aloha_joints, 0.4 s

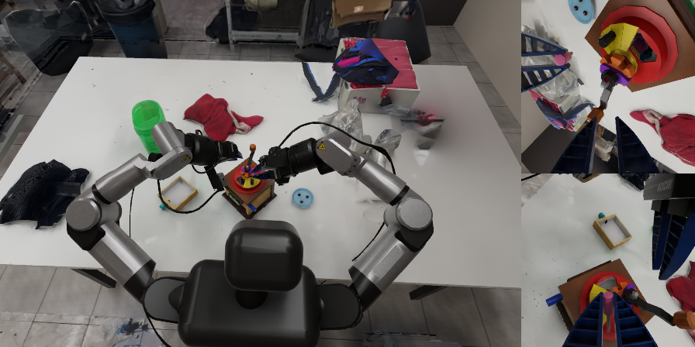R joints -106 -71 72 -93 39 -58 17, 404 12 238, 5 78 -62, 89 25 38, 10. L joints -106 79 -65 -101 -69 -62 30, 460 79 256, 43 -52 -73, 3 82 -57, 20. Camera -130 -32 1051, 55 3 -83, 5 -100 0
[-1.856, 1.374, -1.128, -1.763, -1.211, -1.082, 0.525, 0.20, -1.850, -1.236, 1.259, -1.619, 0.688, -1.012, 0.302, 0.10]

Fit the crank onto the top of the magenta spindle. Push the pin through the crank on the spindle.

[-1.718, 1.451, -1.082, -1.724, -1.034, -0.987, 0.617, 0.20, -1.856, -1.214, 1.205, -1.685, 0.815, -0.984, 0.159, 0.00]
